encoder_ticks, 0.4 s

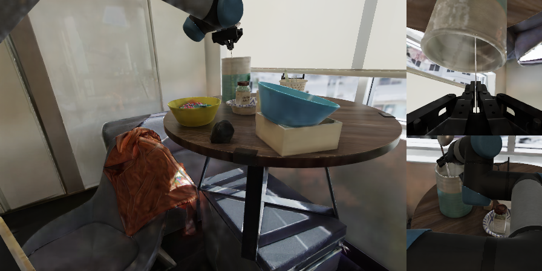R joints -206 -42 62 -157 -56 143, 929 -153 242, 78 23 -57, -37 92 -13, 3. Camera 72 -611 204, 75 55 -37, 58 -81 -5
-296,1573,2756,267,1407,3677,3

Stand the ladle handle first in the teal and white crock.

-296,1577,2759,264,1407,3678,0
